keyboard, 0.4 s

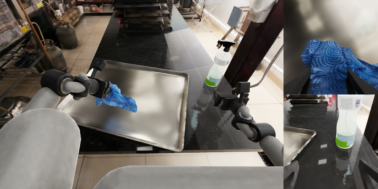R 399 474 483, -3 17 98, 100 -1 3, 89. L -158 419 454, 32 69 65, 90 -1 -43, 48. Base. Camera 609, 0 71 70, 100 0 0

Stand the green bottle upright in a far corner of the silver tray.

L> x38 B 18 -8 0.0
